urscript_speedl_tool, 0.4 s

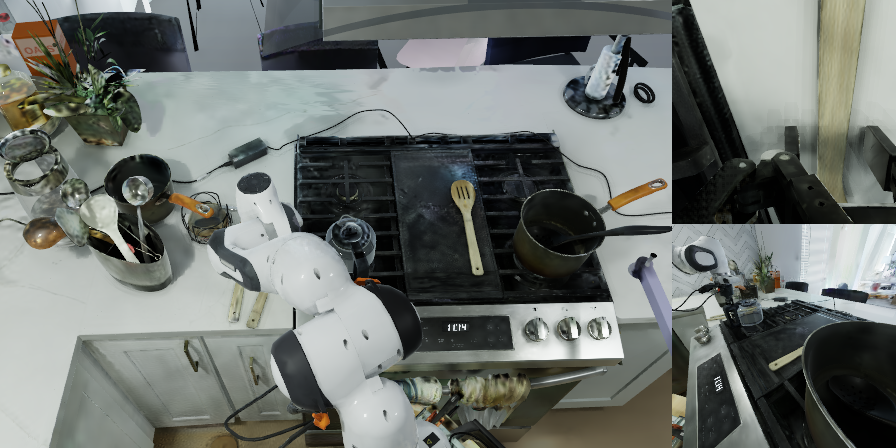R -162 1190 711, 1 100 -1, -97 1 24, 41. Camera 1206, 0 81 59, 100 0 0

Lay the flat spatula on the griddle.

speedl(in_tool([0.000, 0.001, 0.001, 0.00, 0.00, 0.00]), a=5)
rq_move(130)
